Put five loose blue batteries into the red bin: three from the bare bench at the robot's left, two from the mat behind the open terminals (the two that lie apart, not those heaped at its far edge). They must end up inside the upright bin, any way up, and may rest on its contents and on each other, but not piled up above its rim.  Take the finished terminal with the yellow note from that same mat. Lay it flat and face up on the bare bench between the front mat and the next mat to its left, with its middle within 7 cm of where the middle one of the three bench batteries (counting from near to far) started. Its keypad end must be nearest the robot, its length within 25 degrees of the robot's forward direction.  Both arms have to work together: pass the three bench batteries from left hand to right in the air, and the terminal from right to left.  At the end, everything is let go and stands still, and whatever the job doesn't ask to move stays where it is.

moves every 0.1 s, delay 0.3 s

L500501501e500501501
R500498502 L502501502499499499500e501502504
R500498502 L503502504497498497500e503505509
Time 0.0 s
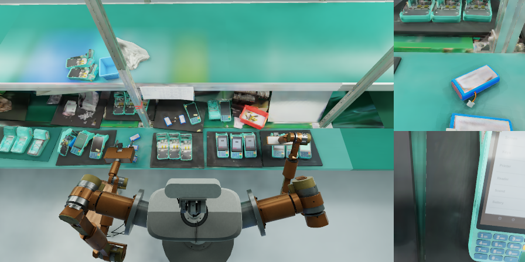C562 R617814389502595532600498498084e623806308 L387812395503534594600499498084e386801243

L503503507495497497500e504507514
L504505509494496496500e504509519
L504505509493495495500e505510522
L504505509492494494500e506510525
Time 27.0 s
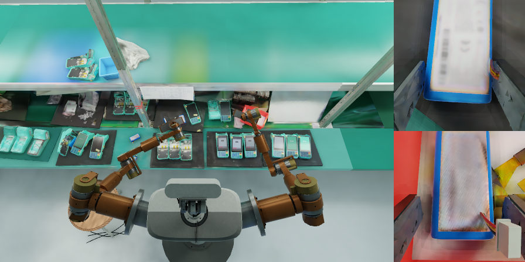C562 R586825443527582550588500452046e609795340 L451831435474582551589500546037e401787353

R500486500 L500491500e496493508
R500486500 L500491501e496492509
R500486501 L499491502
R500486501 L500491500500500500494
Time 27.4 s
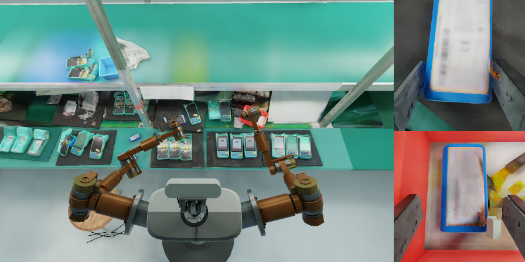C562 R586820443527582550588500452046e608794342 L451828434474582551589500546037e401787354

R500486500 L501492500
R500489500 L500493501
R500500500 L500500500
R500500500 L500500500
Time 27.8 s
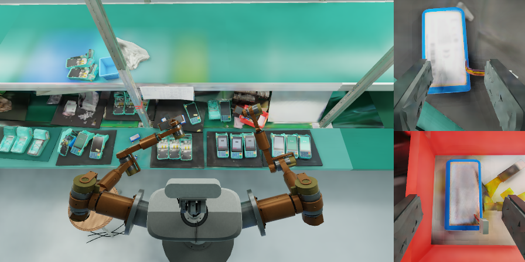C562 R586814443527582550588500452046e608793344 L451824435474582551589500546030e400785357

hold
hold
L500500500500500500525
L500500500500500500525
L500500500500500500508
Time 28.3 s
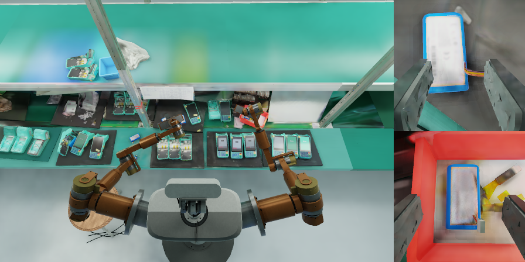C562 R586812443527582550588500452046e608792345 L451823435474582551589500546029e400784357

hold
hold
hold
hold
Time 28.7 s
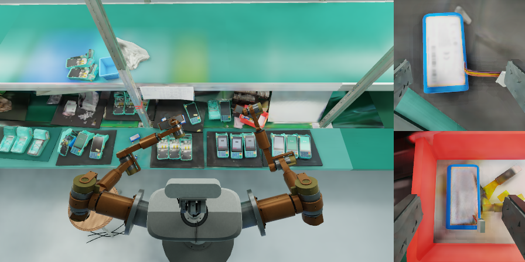C562 R586812443527582550588500452046e608792345 L451823435474582551589500546054e400784357

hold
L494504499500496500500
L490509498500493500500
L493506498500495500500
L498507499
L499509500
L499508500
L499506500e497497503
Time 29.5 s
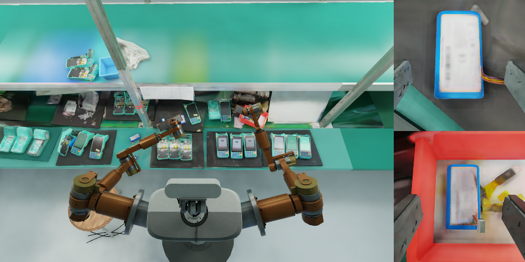C562 R586812443527582550588500452046e608792345 L448825434470582549586500551054e400785356

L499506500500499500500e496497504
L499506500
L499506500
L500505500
